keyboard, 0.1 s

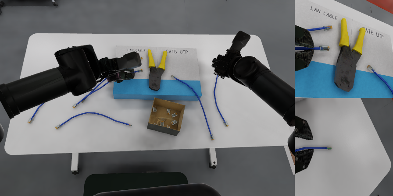R 387 809 515, 29 84 46, 85 0 -53, 21. L -17 782 460, 44 79 42, 26 34 -90, 4. Camera 862, 6 92 40, 100 -6 0

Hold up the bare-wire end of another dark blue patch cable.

R> f1 L> x4
